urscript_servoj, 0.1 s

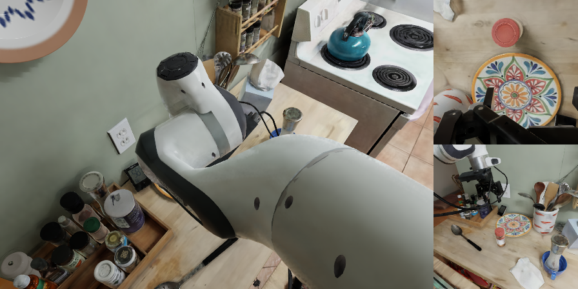R joints -11 -14 -13 -134 -13 125 -18, 434 -228 257, 1 -17 -98, -1 98 -17, 88. Camera 149 54 866, 39 -44 -81, -75 -66 0
servoj([-0.1939, -0.2473, -0.2212, -2.3365, -0.2308, 2.1805, -0.3198])
rq_move(0)

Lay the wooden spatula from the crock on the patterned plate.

servoj([-0.2001, -0.2365, -0.2415, -2.3178, -0.2136, 2.2133, -0.3331])
